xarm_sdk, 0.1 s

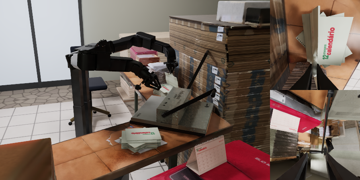R 586 -283 303, 77 0 -63, -2 100 -2, 34. L 509 418 194, 9 5 -99, -74 -66 -10, 8. Camera 942 -1669 807, -32 88 -34, 94 34 0
right.set_servo_cartesian([585.7, -283.0, 303.1, -177.8, 50.7, -177.3])
right.set_gripper_position(291)
left.set_servo_cartesian([509.2, 418.0, 194.1, -174.3, -1.1, -48.3])
left.set_gripper_position(71)

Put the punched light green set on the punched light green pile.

right.set_servo_cartesian([585.7, -282.8, 303.1, -177.7, 50.6, -177.2])
right.set_gripper_position(300)
left.set_servo_cartesian([486.1, 407.2, 164.4, -176.0, -0.1, -48.8])
left.set_gripper_position(0)
